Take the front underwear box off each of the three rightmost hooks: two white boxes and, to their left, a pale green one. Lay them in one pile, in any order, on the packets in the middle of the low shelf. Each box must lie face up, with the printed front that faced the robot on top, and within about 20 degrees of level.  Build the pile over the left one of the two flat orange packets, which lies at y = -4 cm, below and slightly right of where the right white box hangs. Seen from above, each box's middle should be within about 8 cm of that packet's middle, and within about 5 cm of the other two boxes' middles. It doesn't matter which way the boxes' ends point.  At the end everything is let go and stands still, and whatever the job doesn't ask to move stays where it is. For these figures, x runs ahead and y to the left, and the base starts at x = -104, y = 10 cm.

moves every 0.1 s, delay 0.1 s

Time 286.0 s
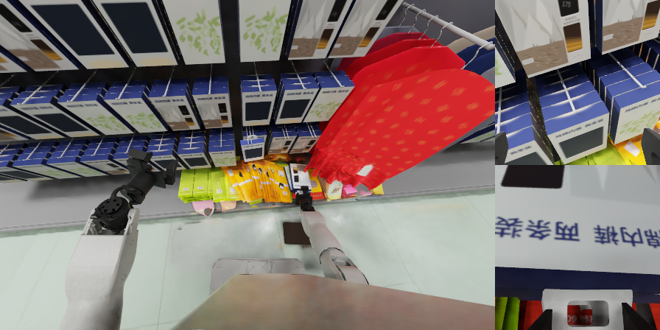C558 R592757356513560579599487494041e571649236 L427612330516525596596517480089e418636176 E500558

R501501500500500500531
R500502499500500500526
R499503499499500500507
R499502499
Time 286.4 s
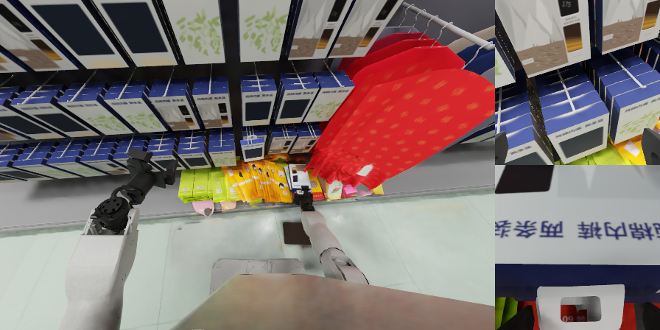C558 R593757356513559579599487493069e571649236 L427612330516525596596517480089e418636176 E500558

R498502500
R498502500
R497494491
R496484482
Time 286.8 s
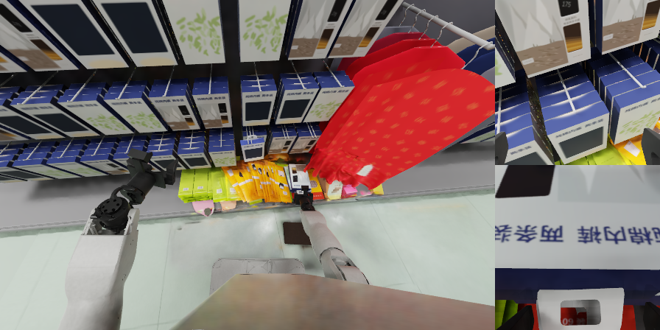C558 R592756357513559579599487493070e571649234 L427612330516525596596517480089e418636176 E500558

R495476468
R495477455
R493473452e499504429
R491468452e499500430
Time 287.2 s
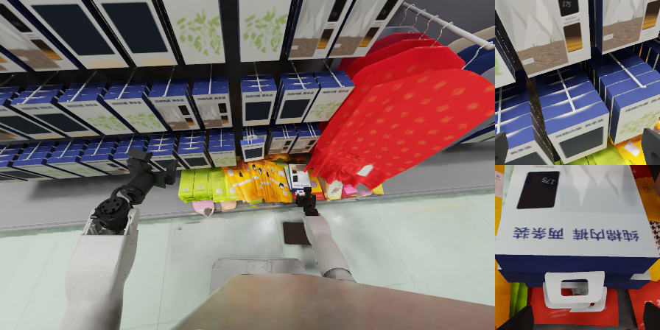C558 R592745348514559580599486493070e571651217 L427612330516525596596517480089e418636176 E500558

R491463453e500496432
R490462452e500493434
R493477467e500495456
R496492481e500498478
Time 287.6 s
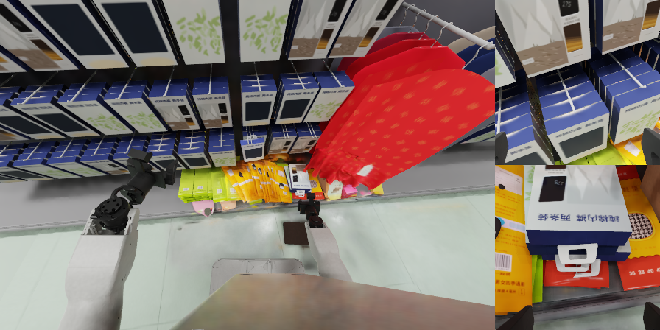C558 R589732334513559580599487493070e571650196 L427612330516525596596517480089e418636176 E500558

R499503493
hold
R499500502
hold
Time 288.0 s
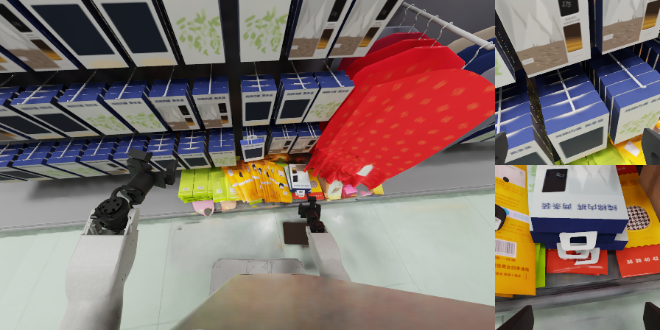C558 R589731330513560579599487493070e571649191 L427612330516525596596517480089e418636176 E500558

hold
hold
hold
hold
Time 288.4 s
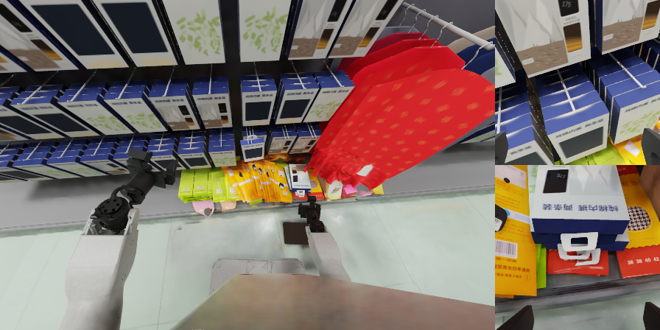C558 R589731330513560579599487493070e571649191 L427612330516525596596517480089e418636176 E500558

hold
hold
hold
hold
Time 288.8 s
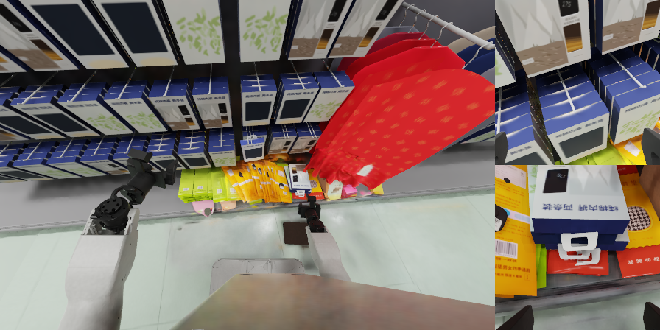C558 R589731330513560579599487493070e571649191 L427612330516525596596517480089e418636176 E500558

hold
hold
hold
hold
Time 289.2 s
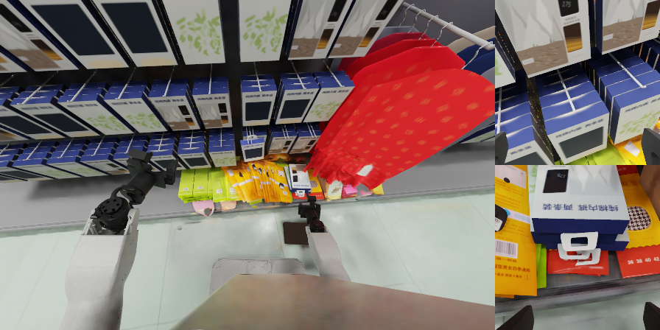C558 R589731330513560579599487493070e571649191 L427612330516525596596517480089e418636176 E500558

done
